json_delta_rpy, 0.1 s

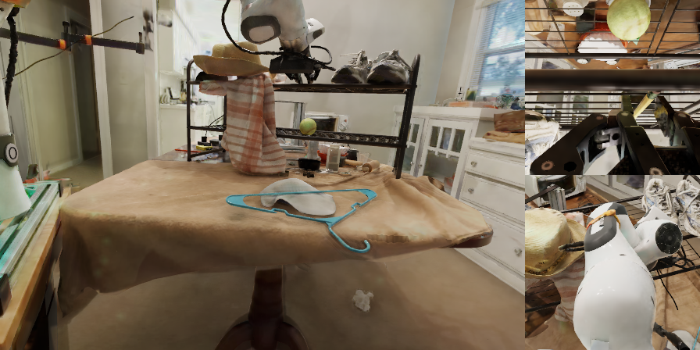R 822 224 320, 62 49 -62, -62 79 0, 29. Camera 225 -654 241, 44 86 -24, 89 -44 6

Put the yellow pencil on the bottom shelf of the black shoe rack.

{"arm": {"grip": 0.31}}
